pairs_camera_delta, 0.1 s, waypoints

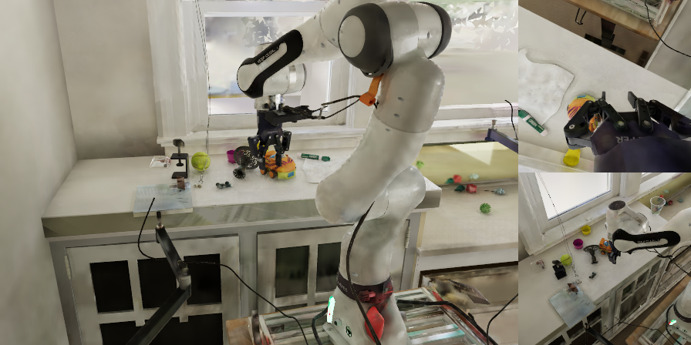R 34 -23 1304, 2 94 33, -83 20 -52, 55. Camera 523, 0 -93 -36

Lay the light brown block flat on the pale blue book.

position x=+55 y=+0 z=+2 rotation rx=+1.3 ry=-5.4 rz=-0.8
